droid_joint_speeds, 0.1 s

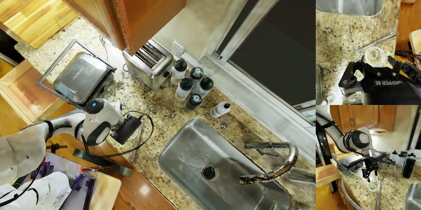R joints -12 7 -18 -139 -24 146 -80, 410 -285 99, -10 -26 -96, -94 33 1, 84. Camera 388 -459 1001, 23 8 -97, 34 -94 0

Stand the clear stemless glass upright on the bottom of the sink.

[0.00, 0.07, -0.01, -0.01, -0.01, 0.08, 0.02, 0.00]
